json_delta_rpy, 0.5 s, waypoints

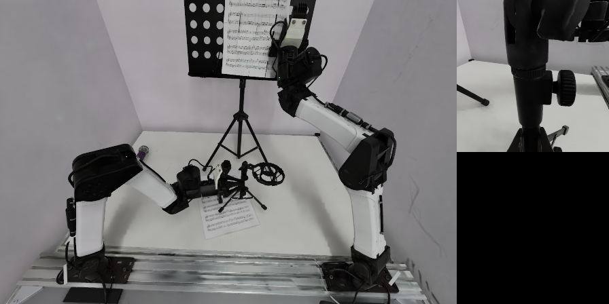R 497 -162 602, 74 -2 67, 2 100 1, 9. L 247 -39 148, 25 -97 -4, -97 -25 4, 13. Camera -178 1 665, 76 1 -65, 3 -100 1

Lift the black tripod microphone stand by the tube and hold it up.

{"right": {"position": {"x": 2.2, "y": 3.2, "z": -3.1}, "rotation": {"roll": -0.5, "pitch": 0.5, "yaw": 0.5}, "grip": 0.00}, "left": {"position": {"x": 4.1, "y": -21.6, "z": 9.0}, "rotation": {"roll": -1.4, "pitch": -2.4, "yaw": 1.3}, "grip": 0.00}}
